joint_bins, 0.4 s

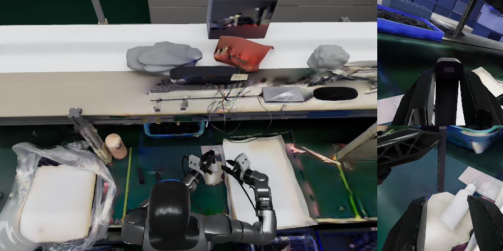R joints 0 -61 -18 -6 54 28 53, 272 -219 140, 59 70 -40, 70 -69 -18, 33. L joints -44 2 -54 7 -44 -3 33, 316 -155 152, 79 -62 5, -58 -71 39, 20. Camera -96 -29 1101, 51 -3 -86, -4 -100 1

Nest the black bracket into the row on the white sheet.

123 133 137 128 124 126 123 102 128 128 128 128 128 128 128 0
